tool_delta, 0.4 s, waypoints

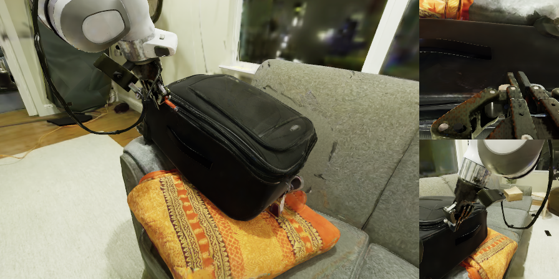R -143 208 603, 9 91 41, -70 -24 68, 8. Camera 593, 2 47 88, 100 -4 0

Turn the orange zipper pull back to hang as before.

R500512500499502498537
